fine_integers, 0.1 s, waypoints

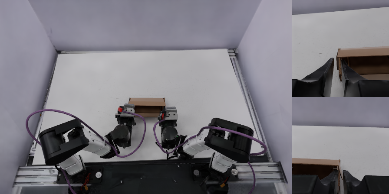R 267 -96 132, 100 -4 -1, -4 -100 3, 8. L 277 86 137, 100 -5 0, -5 -100 -5, 13. Camera -176 -4 969, 52 0 -85, -2 -100 -1
26748,-9581,13167,21960,-63,21808,793,27718,8633,13662,22158,-1076,22223,1301

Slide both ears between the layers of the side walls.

26844,-9438,13483,21962,-121,21949,712,27729,8669,13647,22214,-1249,22250,1300
